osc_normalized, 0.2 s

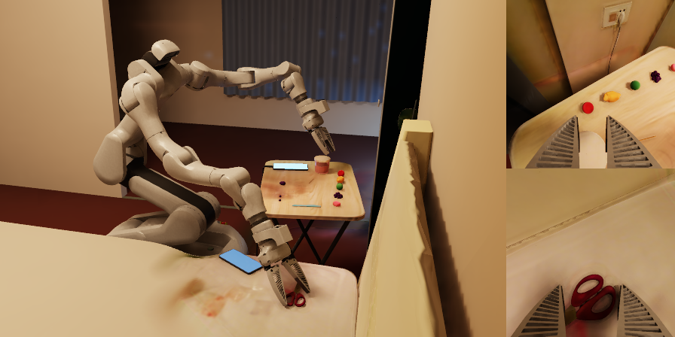R 715 -515 19, 58 -34 -74, -51 -86 -1, 85. L 642 269 234, 56 -19 -81, -31 -95 0, 42. Camera 1023 -1728 880, -32 88 -34, 94 34 0

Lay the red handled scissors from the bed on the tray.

[0.000, -0.002, -0.003, 0.000, 0.000, 0.000, -0.44, 0.000, 0.000, 0.000, 0.000, 0.000, 0.000, 0.27]
